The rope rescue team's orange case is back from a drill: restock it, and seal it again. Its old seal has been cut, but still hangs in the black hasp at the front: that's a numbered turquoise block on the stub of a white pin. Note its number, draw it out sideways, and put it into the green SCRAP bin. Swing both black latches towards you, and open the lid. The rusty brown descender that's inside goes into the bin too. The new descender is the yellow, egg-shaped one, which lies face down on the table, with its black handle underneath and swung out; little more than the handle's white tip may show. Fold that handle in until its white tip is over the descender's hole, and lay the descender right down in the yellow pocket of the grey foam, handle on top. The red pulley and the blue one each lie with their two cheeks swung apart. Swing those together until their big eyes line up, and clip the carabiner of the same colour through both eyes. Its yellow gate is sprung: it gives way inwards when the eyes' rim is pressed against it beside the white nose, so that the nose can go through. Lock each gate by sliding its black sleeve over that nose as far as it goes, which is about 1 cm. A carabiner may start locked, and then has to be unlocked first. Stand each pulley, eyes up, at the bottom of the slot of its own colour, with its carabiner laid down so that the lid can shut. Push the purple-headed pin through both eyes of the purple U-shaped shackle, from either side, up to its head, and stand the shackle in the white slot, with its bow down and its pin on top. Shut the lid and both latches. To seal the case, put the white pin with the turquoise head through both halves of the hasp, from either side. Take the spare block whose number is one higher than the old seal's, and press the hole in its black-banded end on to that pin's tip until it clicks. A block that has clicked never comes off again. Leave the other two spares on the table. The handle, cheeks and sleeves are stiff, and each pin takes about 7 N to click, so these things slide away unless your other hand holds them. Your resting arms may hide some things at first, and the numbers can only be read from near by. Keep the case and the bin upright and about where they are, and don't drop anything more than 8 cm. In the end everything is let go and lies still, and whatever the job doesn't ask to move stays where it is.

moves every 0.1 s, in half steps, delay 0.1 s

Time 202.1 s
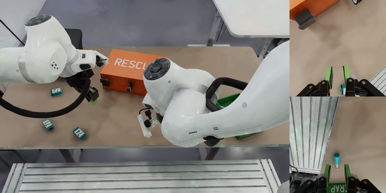C549 R534666352536593512469499595029e588538281 L450660379521598506582486444022e396538280

R502498504 L491506474499464510505
L491506474499464510505
L491506476501466510506
L491508474503466510500
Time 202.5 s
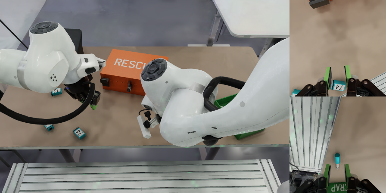C549 R534666353536593512469500595029e588538282 L448661374512599510594492468028e396538275

L491508474504464508500
L489506473504464508500
L489506475504464508505
L489506475505464510505
